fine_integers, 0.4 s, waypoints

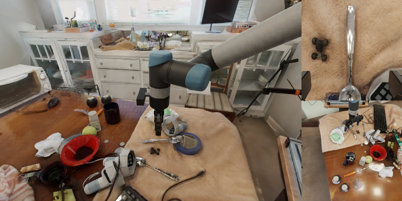R 592 99 102, 0 0 -100, 45 -89 0, 85. Camera 370 510 511, 46 -72 -52, -85 -53 -1
59223,9854,10222,-30554,-7240,-10,8491

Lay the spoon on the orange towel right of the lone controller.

59221,9881,8356,-30578,-7140,-20,4414
